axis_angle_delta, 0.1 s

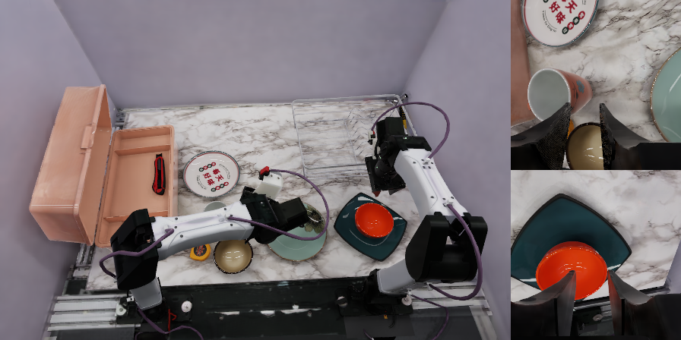R 278 -357 137, 25 -19 -95, 1 -98 20, 34. L 224 46 151, 77 20 -61, -9 -90 -42, 31. Camera -154 17 924, 55 -1 -84, -3 -100 -1

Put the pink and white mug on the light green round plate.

right gripper: 3.4
left position: 1.2 2.5 -0.7; rotation: -0.31 0.27 0.91 14.8; gripper: 3.2
